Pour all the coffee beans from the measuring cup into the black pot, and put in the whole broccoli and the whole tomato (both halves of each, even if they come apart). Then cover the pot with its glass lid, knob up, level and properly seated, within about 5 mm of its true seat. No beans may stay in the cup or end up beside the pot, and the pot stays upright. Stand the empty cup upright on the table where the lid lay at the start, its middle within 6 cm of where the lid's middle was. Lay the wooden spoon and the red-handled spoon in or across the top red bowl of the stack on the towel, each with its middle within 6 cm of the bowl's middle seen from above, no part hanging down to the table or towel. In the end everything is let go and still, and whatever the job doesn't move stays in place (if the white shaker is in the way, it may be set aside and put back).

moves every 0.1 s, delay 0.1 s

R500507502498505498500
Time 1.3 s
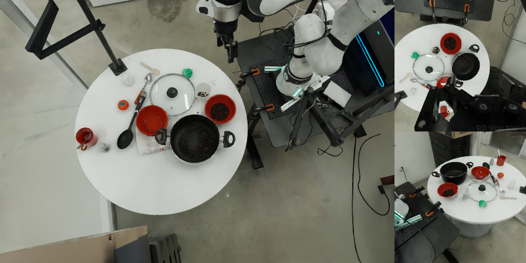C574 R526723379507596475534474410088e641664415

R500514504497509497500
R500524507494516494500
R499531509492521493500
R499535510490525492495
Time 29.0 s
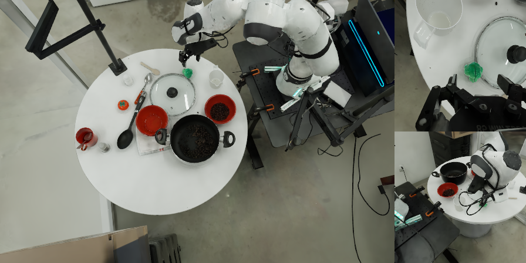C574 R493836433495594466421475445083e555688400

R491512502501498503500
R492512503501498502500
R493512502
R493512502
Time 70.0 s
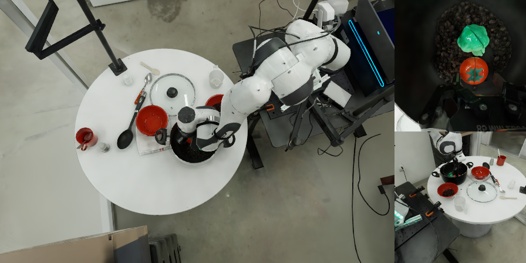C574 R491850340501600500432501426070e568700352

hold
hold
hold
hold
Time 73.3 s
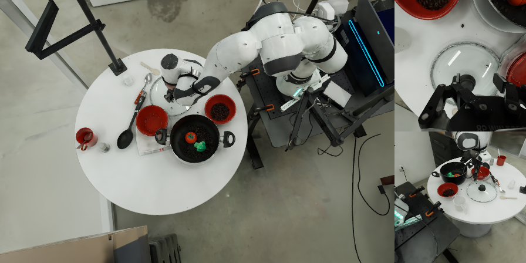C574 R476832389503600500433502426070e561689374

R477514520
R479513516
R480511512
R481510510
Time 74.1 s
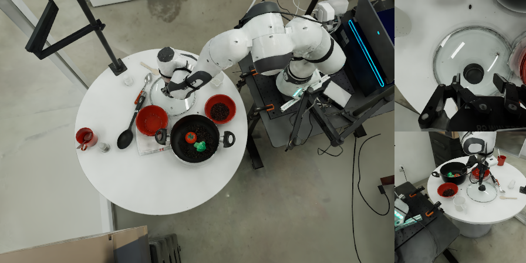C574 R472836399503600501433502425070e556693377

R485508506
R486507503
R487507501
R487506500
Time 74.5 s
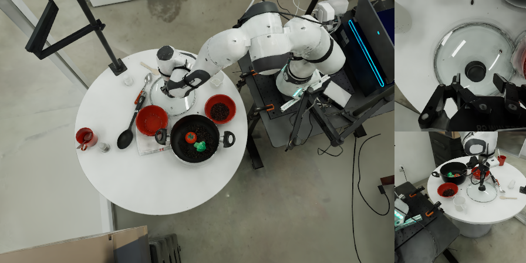C574 R471836400502600500433502425070e555694378

R489506501
R492504502
R495503502
R498501501
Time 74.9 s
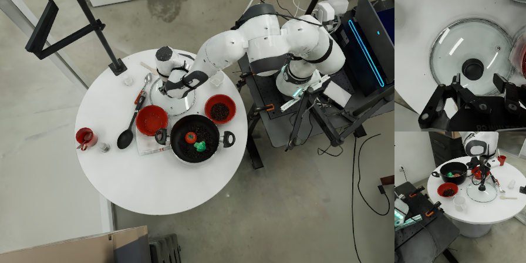C574 R468838400501600500433501426070e554696378

hold
R501498499
R501498499
R502498499
R502498499
R502498499
R502498499
R502498499
R502498499
R502498499
R502498499
R502498499
R502498500
R502499500
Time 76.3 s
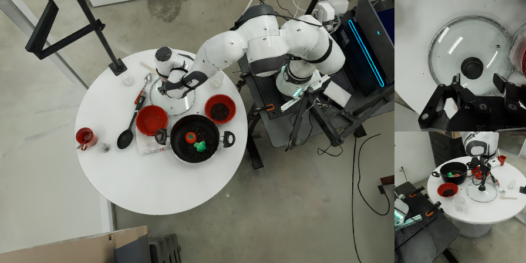C574 R468838400500600500433500426070e553696378

R503499500
R503500500
R502500500
hold
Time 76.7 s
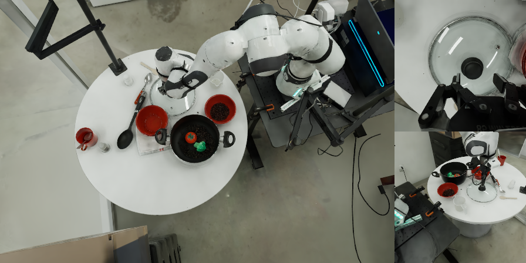C574 R468838400500600500433500426070e553696378

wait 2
R500503500
R500506501
R500509501
R499510502
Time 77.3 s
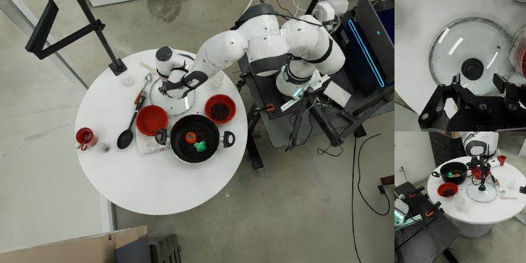C574 R469838400501600500433501426070e554696378

R498512503
R496514504
R495516504
R495518505
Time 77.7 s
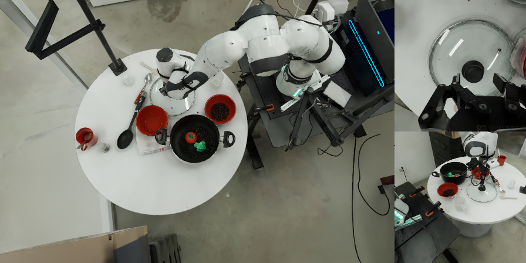C574 R470840399501600500433501426070e553697378

R494519505
R493519505
R492519505
R491519504
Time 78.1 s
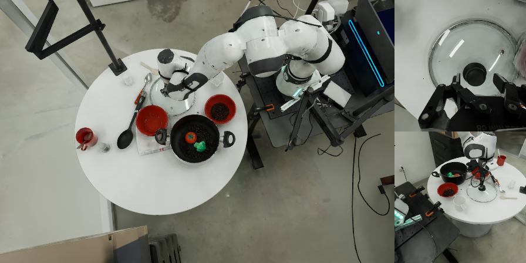C574 R470843400501600500433501426070e552698378

R490518504
R490518504
R489518504
R489515504
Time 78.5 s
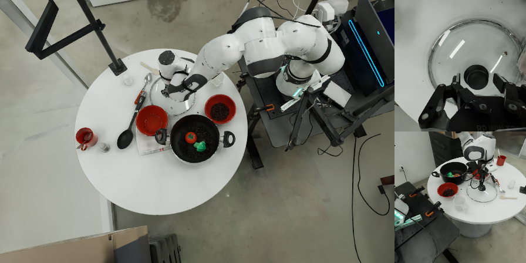C574 R471845400501600500433501426070e551699378

R488513504
R488511504
R488510503
R489509503
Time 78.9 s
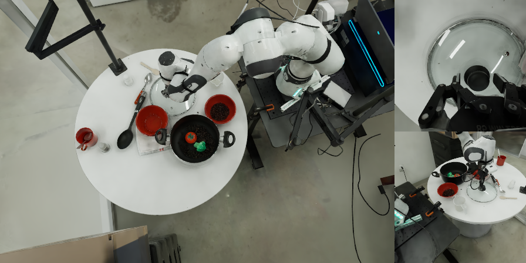C574 R471846400501600500433501426070e551700378

R489509503
R491509503
R493507503
R496504501
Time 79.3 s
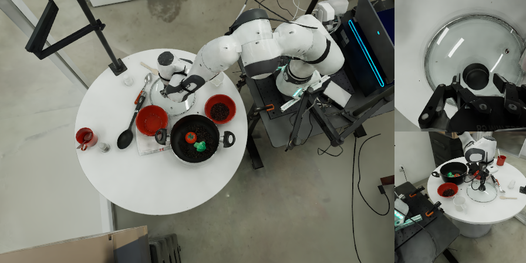C574 R469848400501600500433501426070e550702378

R498501500
hold
R501497499
R502497499
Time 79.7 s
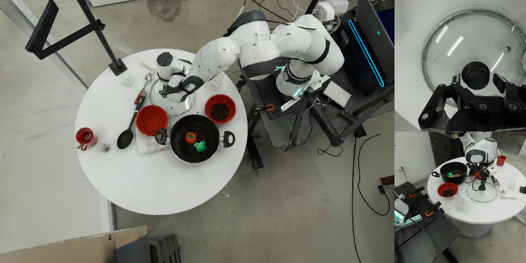C574 R468849401500600501433501426070e549704378

R502498500
R502498500
R502498500
R502498500
R502498500
R502498500
R502498500
R502498500
R502498500
R503498500
R503498500
R503499500
R502499500
hold
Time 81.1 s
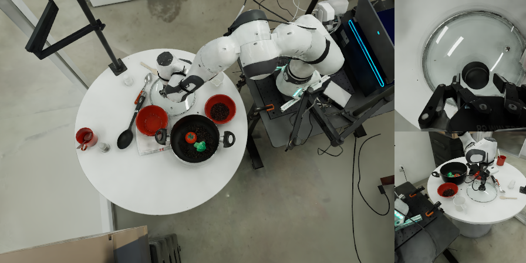C574 R468849401500600500433500426070e549703378

hold
hold
hold
R500501499500500500460
R500501499500500500460
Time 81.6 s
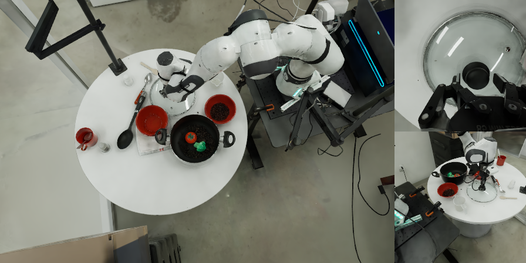C574 R468848401500600500433500426069e549703378

R500501499500500500460
R500501499500500500460
R500501499500500500460
R500501499500500500460
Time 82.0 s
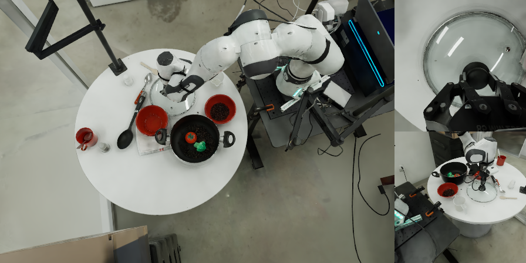C574 R468848401500600500433500426047e549703378

R500501499500500500460
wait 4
R507497508
R514494516
R521490523
R526486530
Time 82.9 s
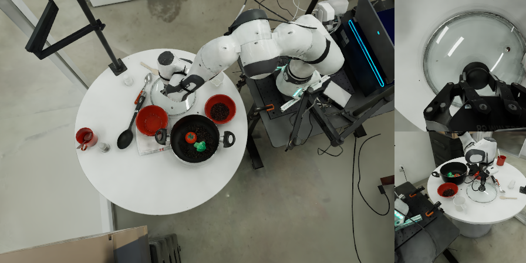C574 R470848402500600500433501426047e549702379

R523475528
R517464523
R509453510499502501490
R504445499499504501490
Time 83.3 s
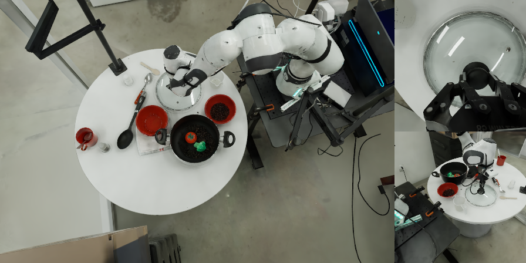C574 R476846409501600501433502426047e552697380

R506436482499509501490
R511430469499515500490
R515427457499520499490
R519426450499522499490
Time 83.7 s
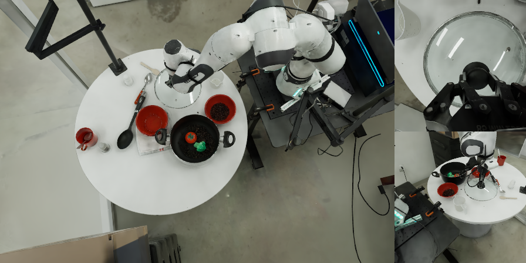C574 R477832404500600501427500432047e560688379

R520438452499521499490
R520450456499520499490
R519460461499519499490
R514471477500515499490
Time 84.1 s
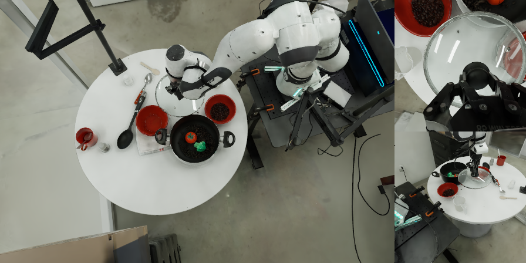C574 R481817387500600500415500447047e572679375

R511477476500514499490
R510480473500514499490
R511481466501515499490
R508482472501512499490
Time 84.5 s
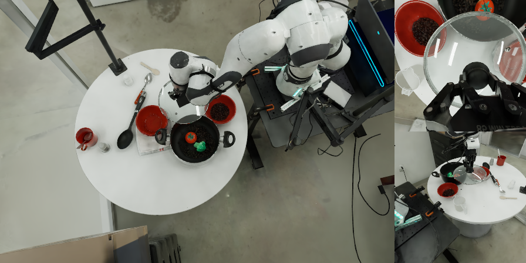C574 R486814378500600500409500458047e578676373

R508484469501512500490
R508486468500513500490
R508486464500515500490
R505486472500512500490
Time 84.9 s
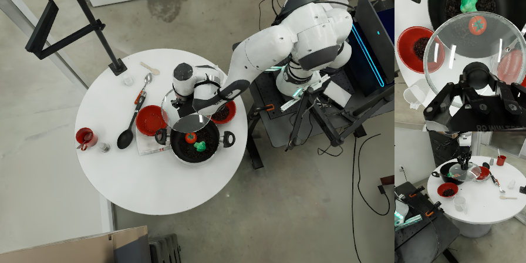C574 R490813366500600500405500468047e582675370

R505487469500513500490
R505489467500514500490
R506491462500515500490
R504491469500512500490
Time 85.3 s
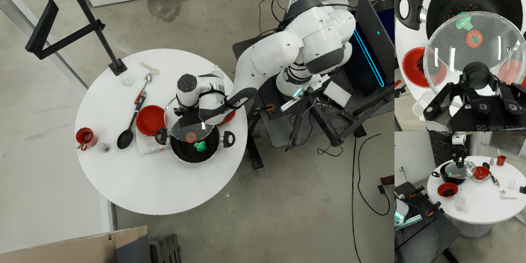C574 R493813355500600500402500479047e584675367

R503494468500512500490
R501495470500513500490
R499497471500513500490
R497497472500511500490
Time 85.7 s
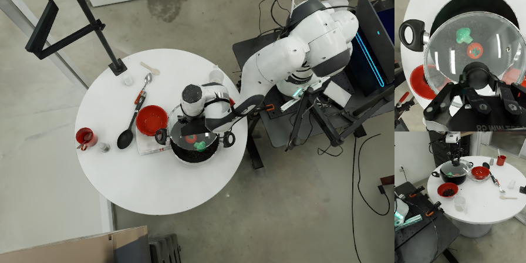C574 R497814346500600500401500489047e587675365

R494497475501510500490
R491496479501509500490
R490495482501508500490
R489495484500507500490
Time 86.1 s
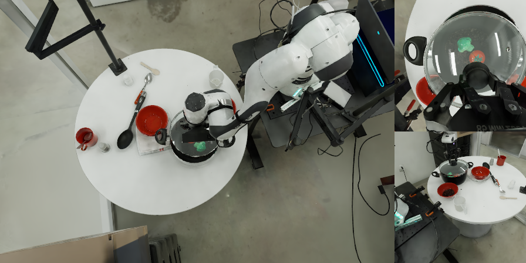C574 R500815340501600500400501496047e588676362

R489494485500506500490
R490494486500506500490
R490494486500506500490
R490494486500506500490
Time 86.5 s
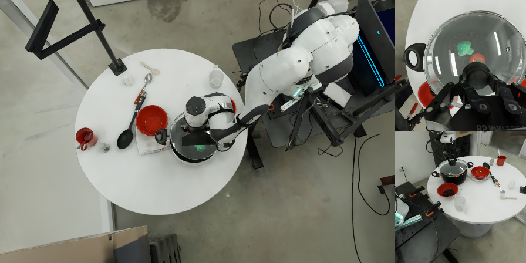C574 R500816337500600500400500500047e589677360

R490493489500505500490
R489492491500504500490
R488492493500503500490
R488491494
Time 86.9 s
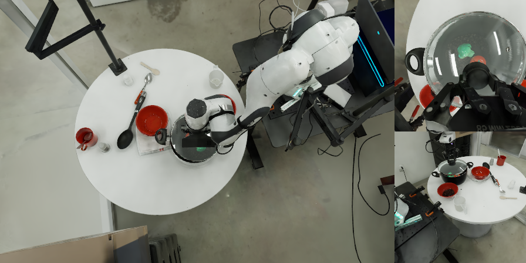C574 R501817335500600500400500501047e589678359

R488491494
R488491494
R489492496
R491495499
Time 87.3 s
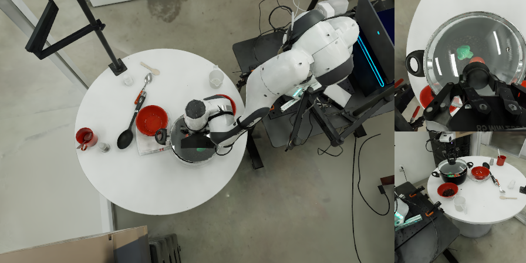C574 R499815333500600500400500503047e589678359

R495498502
R498500502
R501501502
hold
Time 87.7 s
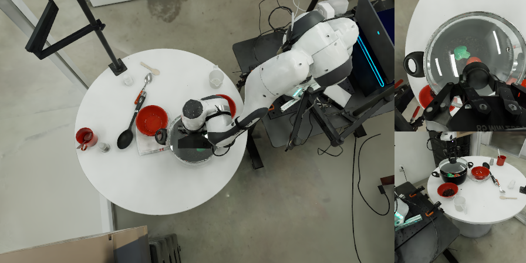C574 R498815333500600500400500504047e588679359

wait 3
R501504500
R501508500
R501512501
R501514500
R500514500
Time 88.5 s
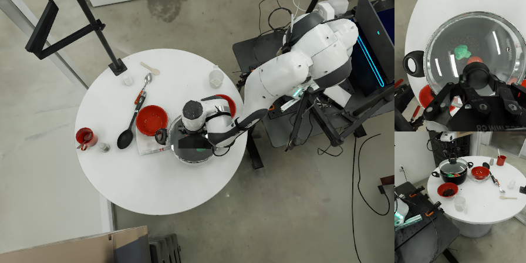C574 R498816334501600501400501504047e588679358

R498513500
R497512499
R495510499
R495509498498499502490
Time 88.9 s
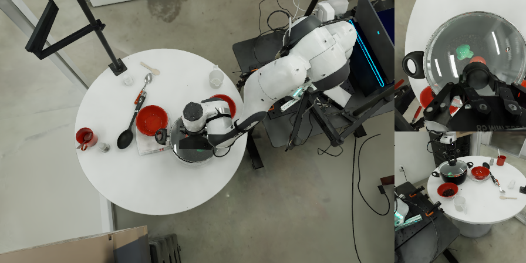C574 R499819334502600502400502505047e587681356

R495507498498498502490
R494505498498498502490
R494503498498498502490
R494502499498498502490
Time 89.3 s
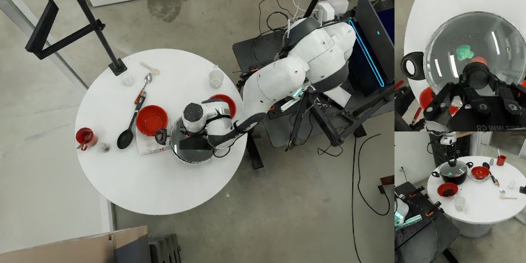C574 R500821334502600502400502506047e587681356

R494502499498498502490
R495502499498498502490
R496502499
R498502500
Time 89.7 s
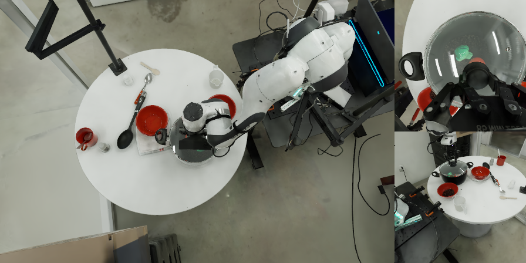C574 R499821334501600501400501505047e586681356

hold
hold
hold
hold
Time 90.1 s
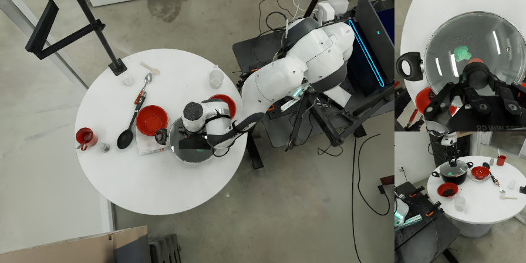C574 R498821334500600500400500504047e586682356

R501501500
R501503500501500500490
R501505500
R500506501502499500490
R500507501
R499507500503499500490
R498506500
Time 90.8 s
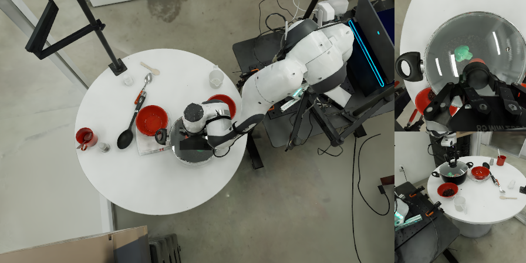C574 R499823334500600501400500503047e586682355

R498507500503499500490
R499507500503499500490
R499507501503499500490
R499507501503499500490
R499507501
R499507501
R499507501
R499506501
R500500500500500500490
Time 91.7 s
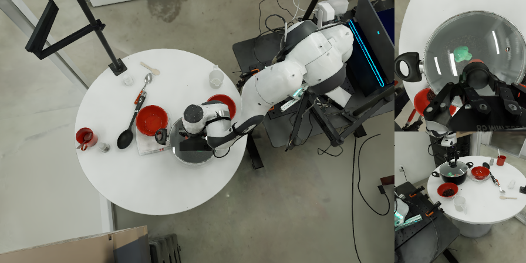C574 R498823333500600501400500502047e585683355

hold
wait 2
R500500500500500500523
R500500500500500500523
R500500500500500500523
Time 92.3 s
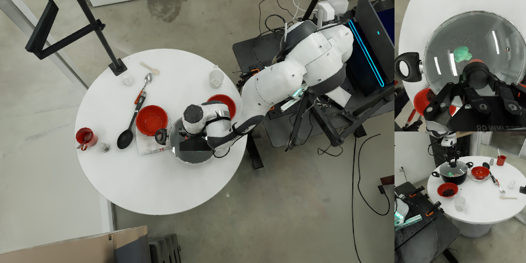C574 R498823333500600501400500502050e585683355

R501501501500500500516
R502501502500500500507
R502501502
R502501502
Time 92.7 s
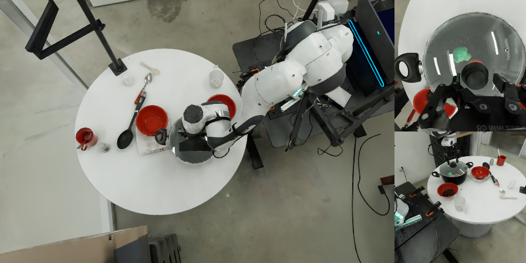C574 R498823333500600501400500502070e585683355

R502501502
R502501502
R502501502
R502501502
R501500501
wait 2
R501484499
R501470500
R502452506498500499500
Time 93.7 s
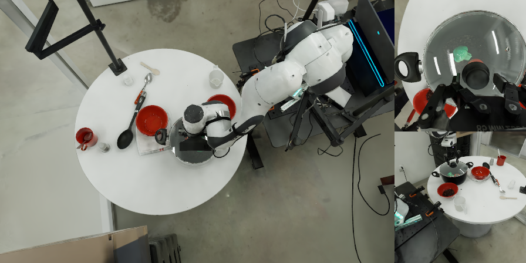C574 R497823333499600501400499502070e586682355

R507437511495500499500
R516451524494500497495
R524471535494501496495
R529491544494500496500
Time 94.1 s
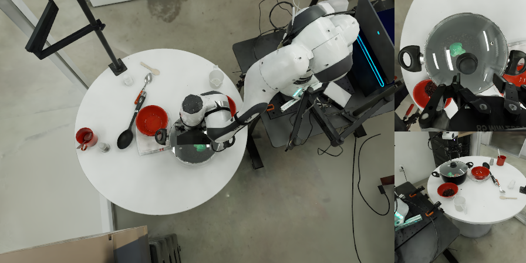C574 R495810337497600498400497501067e588676362

R524499534496499497500
R520503534496499498500
R517504535495499499500
R517505540495499499500
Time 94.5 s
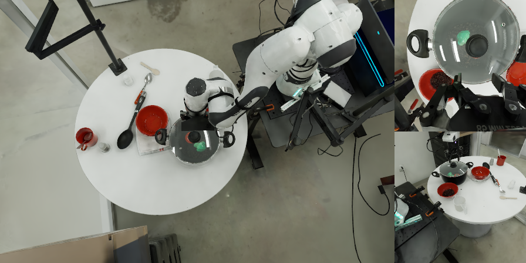C574 R501811350500600495400500500065e589671371

R513502530495500500500
R514501530494500500500
R514502531493500500500
R516504537493500499500
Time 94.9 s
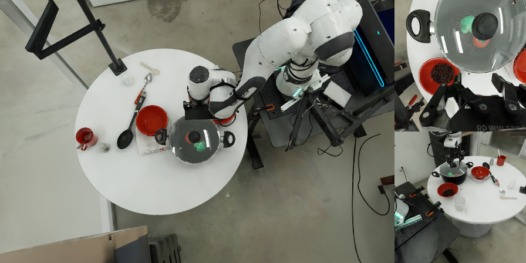C574 R504813360500600493400500499065e589669376

R513502528494500499500
R513502529494500500495
R512502529494499500495
R514504535493499500500
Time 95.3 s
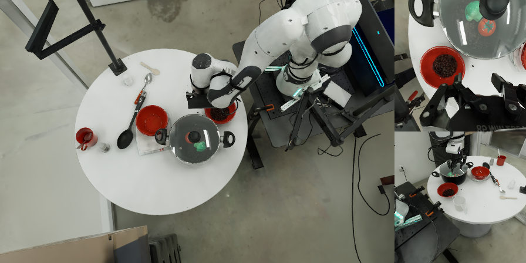C574 R507815371501599489400501499062e588668380

R511503526494500500500
R511503528494500500500
R511503529494500501500
R513505535494500501500
